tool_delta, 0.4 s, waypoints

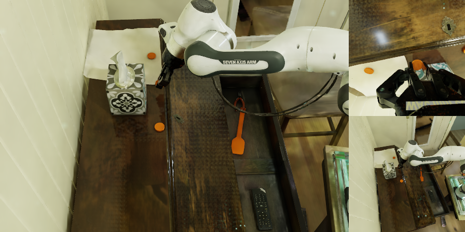R -47 935 871, -36 93 5, -15 -1 -99, 31. Camera 1374, 0 79 61, 100 0 0

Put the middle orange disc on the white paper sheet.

R471426510503488505469
